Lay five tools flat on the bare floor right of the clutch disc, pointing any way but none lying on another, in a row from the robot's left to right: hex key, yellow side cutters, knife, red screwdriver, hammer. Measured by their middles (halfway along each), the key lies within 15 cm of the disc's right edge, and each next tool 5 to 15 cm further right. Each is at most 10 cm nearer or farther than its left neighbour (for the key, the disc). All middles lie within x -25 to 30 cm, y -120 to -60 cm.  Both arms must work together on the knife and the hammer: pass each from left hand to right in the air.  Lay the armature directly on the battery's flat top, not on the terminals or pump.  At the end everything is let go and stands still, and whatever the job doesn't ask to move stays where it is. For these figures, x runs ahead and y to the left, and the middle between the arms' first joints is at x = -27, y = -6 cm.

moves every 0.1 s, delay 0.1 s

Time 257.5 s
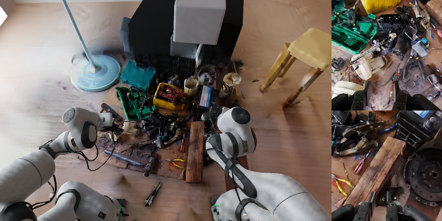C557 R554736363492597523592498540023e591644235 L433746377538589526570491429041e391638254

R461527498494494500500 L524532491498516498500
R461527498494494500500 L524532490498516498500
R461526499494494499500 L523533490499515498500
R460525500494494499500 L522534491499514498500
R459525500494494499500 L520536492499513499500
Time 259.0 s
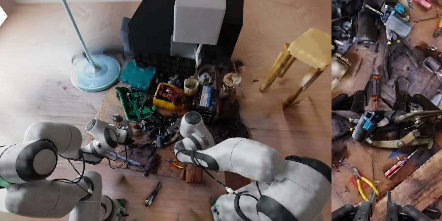C557 R521764358497600505577499564023e578630275 L448782369547588509544486411041e392636296

R467533501496495497500 L498504505
R474536502497497498500 L498501504
R480538503498498498500 L498500504
R487529503 L498500503
R491527502 L498500503
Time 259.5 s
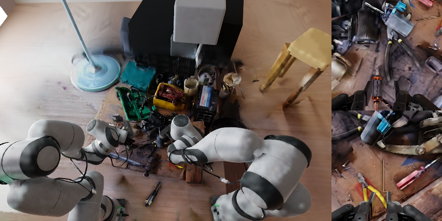C557 R512776357500600500573500569023e571631290 L448783370546588509543486411041e393636298

R493523503 L499501503
R495521503
R496516503
R497514503
R497512504
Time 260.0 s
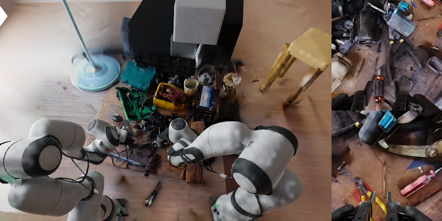C557 R511785356500600499572501569023e567633299 L447783371546588509544487411041e394636299

R498511505 Le505498499
R498511505 Le505498499
R498509505
R498510505
R498510505
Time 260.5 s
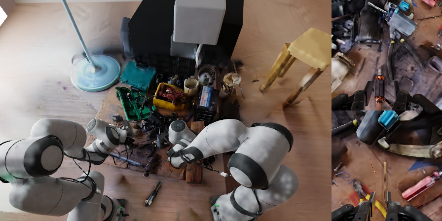C557 R511788356500600499572500569023e566634302 L447784371546588510544487411041e395636299

R498508505 L501499499
R498506504 L501499498
R498503504 L501499499
R498502504
R498501504
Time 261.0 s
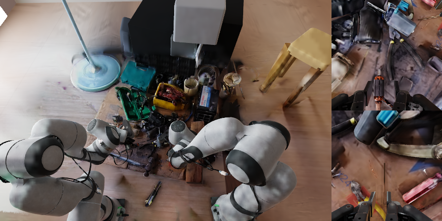C557 R511790357500600499572501569023e565635305 L447784371546588509544486411041e395636299

R498501504
R498501503
R498501502
hold
hold
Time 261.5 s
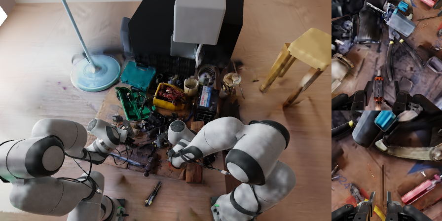C557 R510790358500600500573500568023e565635305 L448783371546589509544487411041e396635299

hold
hold
hold
hold
hold
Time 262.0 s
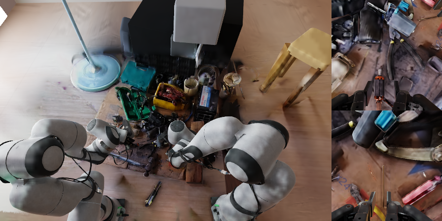C557 R510790358500600500573500568023e565636306 L447783371546588509544487411041e396635299

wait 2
R501502501
R501505502
R501507503
R500509503
R500510502
R499508502
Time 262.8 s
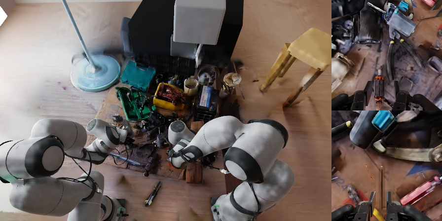C557 R511792359500600500573499568023e564636307 L447783371546588509544487411041e396635299

R499505501
R498503501
R498501501
hold
hold
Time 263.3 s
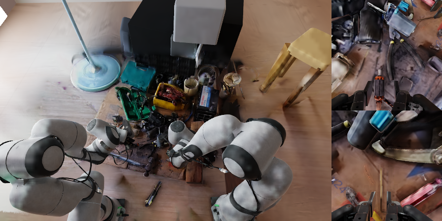C557 R510793359500600500573500568023e564637309 L447783371546588509544487411041e396635299

hold
hold
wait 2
R500501500
R501502500
R501503500
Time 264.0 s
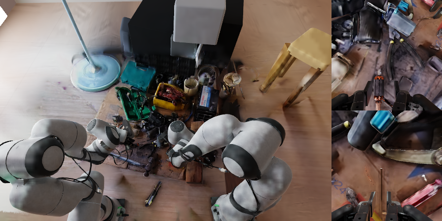C557 R510793359500600500573500569023e563637309 L447783371546588509544486411041e396635299

R501504500
R500504500
R499504500
R499504500
R499504500
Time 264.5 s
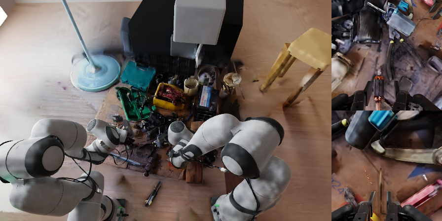C557 R511794359501600500573500568023e563637310 L447783371546588509544486411041e396635299

R499504500
R500504500
R500504501
R500503501
R499503501
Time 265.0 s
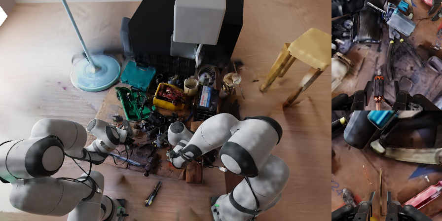C557 R511796359501600500573500569023e562638311 L447783371546588509544486411041e396635299

R499503500
R499504500
R499504500
R499504500
R500505500
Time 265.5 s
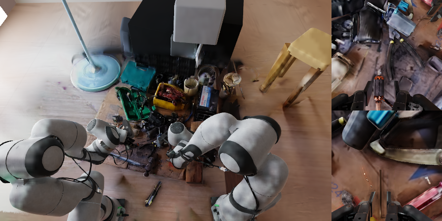C557 R510797359501600500573499569023e562639312 L447783371546588509544486411041e396635299

R500500500
hold
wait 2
R500500500500500500478
R500500500500500500478
R500500500500500500480
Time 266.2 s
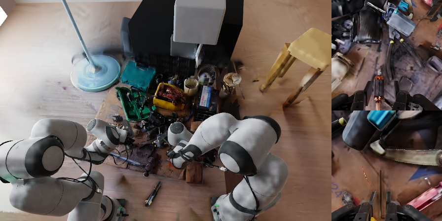C557 R510796359501600500573499569012e562639312 L447783371546588509544486411041e396635299

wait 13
R500494500 L499504500
R500488500 L499508501
R500478500 L499512501
R501469499 L499515502
R502459498 L500515503
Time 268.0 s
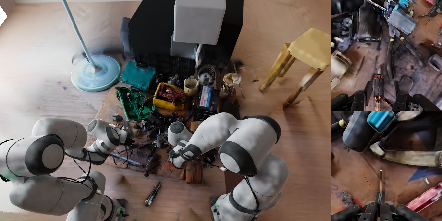C557 R510796360500600500573500568003e562638311 L447786370545589509544487411041e395636301

R503452497 L500515505500499499500
R512451498500500500498 L500514507
R520453499 L499513508
R532461499500502500498 L499511510
R541469498500504499498 L499509509501498499500
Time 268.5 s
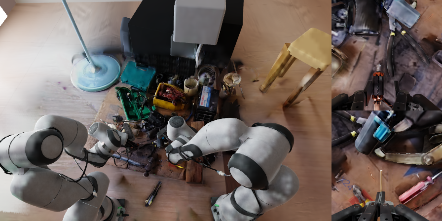C557 R510783361500600500574500567003e567634301 L447792369545589508544486411041e391640307

R549476498500505499498 L499505510
R555479498500506500498 L499501510
R557481498500506500498 L499499510
R547483497500505500498 L498498510
R547483497500505500498 L497498510
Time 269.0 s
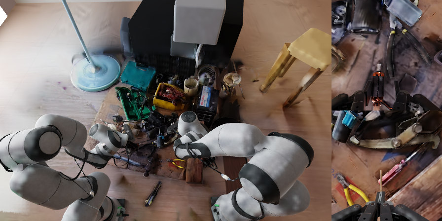C557 R525777363501600500579499561003e573631292 L447794369546588508545485412041e388643310

R547483496500505501498 L497498510
R551482497500506501498 L497499509e508498502
R544484497500505501498 L498499506e508497501
R545484496501505501498 L499500503
R546485496501505501498
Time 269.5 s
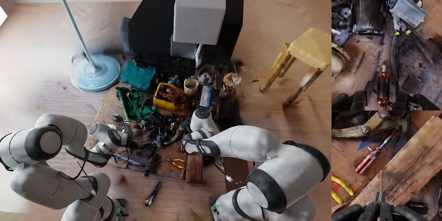C557 R540774366501600500584499554003e577630285 L447794371546588510545486412041e388643311

R550485496500506501498
R543486496500505501498 L498499499
R542487496500504500498 L498499499500500501460
R540488496500504500498 L498499499500501501460
R546490496500505500498 L498499499500501501461
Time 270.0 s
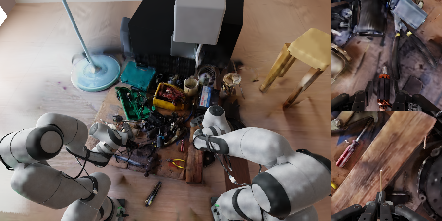C557 R554771368500600499588500547003e580630280 L447794372546588510545486412031e389643311

R552491497501505500498 L498499499499500501477
R557491498501505499498 L498499499499500501477
R547492496501504499498 L499499499499500501477
R543493496501503499498
R540494496500503499498
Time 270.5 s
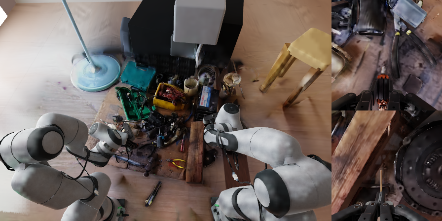C557 R570770370499600499592501539003e582630279 L446793371546588510545486412023e390642311

R543495496500503499498 L501494500
R546497497500504499498 L501488501
R547498498500504499498 L501479501
R546500499500504499498 L499472501
R545502501500504499498 L496468500
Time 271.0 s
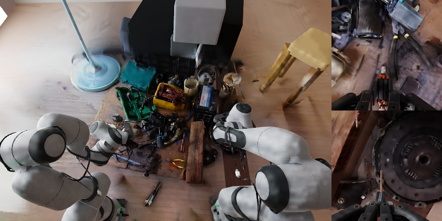C557 R584770371499600500595501531003e584630279 L448790372547588509544486411023e393639307

R545505503500503498498 L493467498
R545507505500503498498 L495469498e522483457
R546509506500503499498 L499471499499498502490
R546511507500504499498 L508475504500497502490
R546512507499504499498 L516476511501497501490
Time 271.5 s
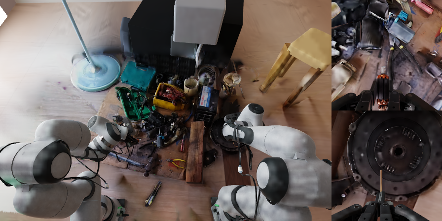C557 R600772372499600501597501523003e586630283 L450778373545589509545485412023e403633294

R548514507499504499498 L526476517501496499490
R551515507499504499498 L533476522502496499490
R545514506499503499498 L530478524502496499490
R546515506499504499498 L533480526502496500490
R546515507500504499498 L535481527502495500490
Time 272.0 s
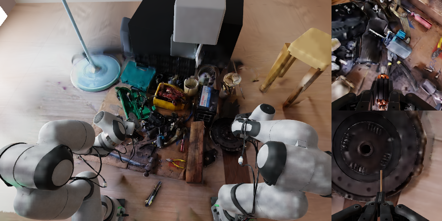C557 R615776374500600500599500516003e588631292 L459772376545589510548485414023e407632293

R548516507500505500498 L539481529502495500490
R540513506500504500498 L532484526502495500490
R537513506500504501498 L530485526502495501490
R535513507500504501498 L528485526501495501490
R536516508501504501498 L530484527501495500490
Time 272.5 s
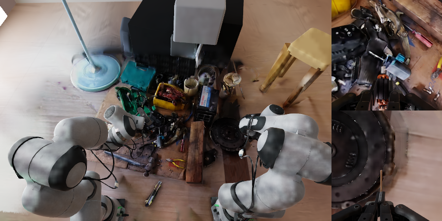C557 R630781376501600499600499509003e592633302 L472768383545589512551485416023e416632295

R537520507501504501498 L532482528501495499490
R534525506500504501498 L532482529502495500490
R531529505500503502498 L532483529502494500490
R523530505 L532483529502494500490
R516529505 L532483529502494500490
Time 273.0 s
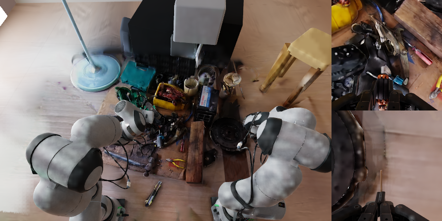C557 R642790378501600499600499502003e596637313 L485764390544589514555485418023e429633296

R508525505 L532482530502494500490
R502520505 L532482530502494500490
R500513505 L532481530502494499490
R500508504 L532481531502494499490
R500503504 L534480532502494499490
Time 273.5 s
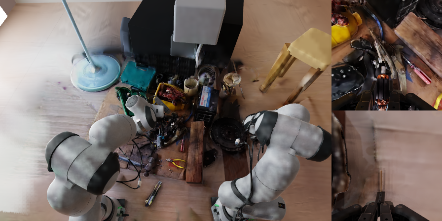C557 R644797378501600498600499502003e598641320 L497760396543589515558486420023e439635296

R500500503 L536479534502493499490e524510507
R500499503 L539478536502493499490e525512508
R500499503 L528481532501494499490
R500499503 L526480534501494500490
R500499502 L526479536502494500490
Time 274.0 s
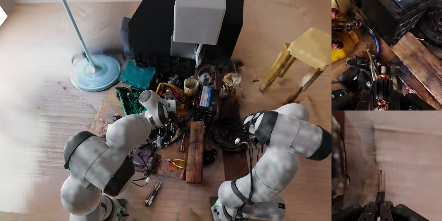C557 R644798379501600499600499503003e599642321 L513757403542589517563485423023e450639297

L531475538502494500490
L524478534502495500490
L524478535502495500490
L525478537502494500490
L529475539502494500490
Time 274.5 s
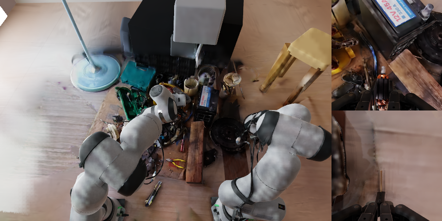C557 R644798379500600500600500503003e599642321 L524753409542589519565485426023e458644298

L523476536502494500490
L524476537503494501490
L525475539503494501490e512515517
L529473541503494501490e513517520
L522474538502495500490
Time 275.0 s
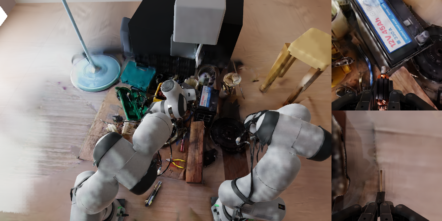C557 R644798379500600500600500503003e599642321 L537750415541589521569485429023e466650300

L522473539502494500490
L524472541503494500490
L529469543503493500490
L523471539503494500490
L522475539504494501490
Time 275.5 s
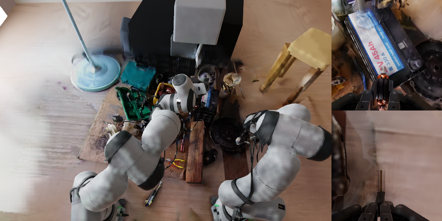C557 R644798379500600500600500503003e599642321 L551746422540589522572484433023e472658305

L520477540504494501490
L512478536504495501490
L511482536504495500490
L508485535503496500490
L506485533503496500490
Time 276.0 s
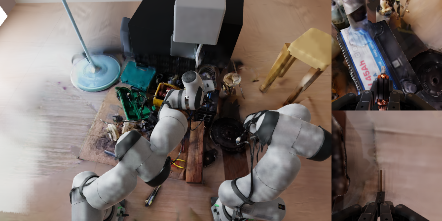C557 R644798379500600500600500503003e599642321 L559747427539589523574485435023e477665309

L502487531503496500490
L498487529504496499490
L495487526504496499490
L493488524503496499490
L492491523503496499490
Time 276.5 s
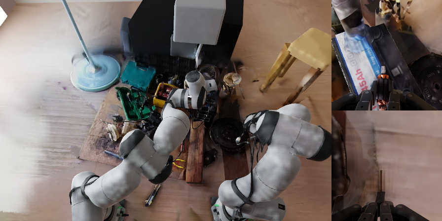C557 R644798379500600500600500503003e599642321 L563749429538590523575485435023e479670312

L492494523503496499490
L491496523503496499490
L491497523503496499490
L491498523504496499490
L491498523504496500490
L491498522504496500490
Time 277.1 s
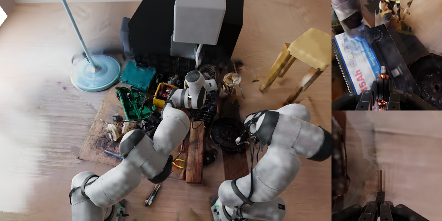C557 R644797379500600500600500503003e599642321 L563749429539589523575485435023e479670312

L490498522503496500490e495501511
L490498522503496500490e495501511
L490498522503496500490
L488498521503497501490
L488498521503497501490
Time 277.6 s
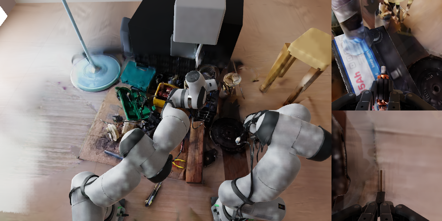C557 R644798379500600500600500503003e599642321 L564749430539589523575484435023e478671313

L487498519503497501490
L487498518503497501490
L487498517503497501490
L487498517503497501490
L487498517503497502490
L487494517503497502490
L487491517503497502490
L487488517503497501490
